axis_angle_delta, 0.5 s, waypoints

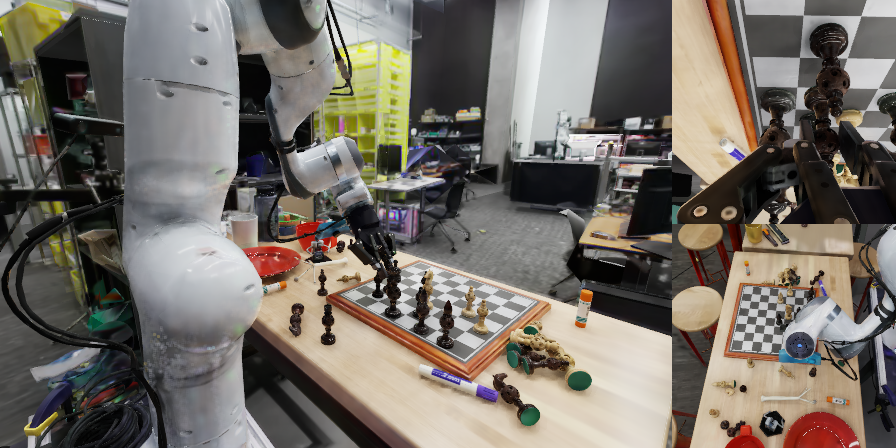R 457 78 92, -3 -60 -80, 100 -3 -2, 21. Camera -103 -384 399, 64 73 -26, 75 -66 0

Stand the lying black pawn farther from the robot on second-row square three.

position: 0.1 -0.6 -0.1; rotation: -0.30 -0.79 0.54 1.8; gripper: 0.0
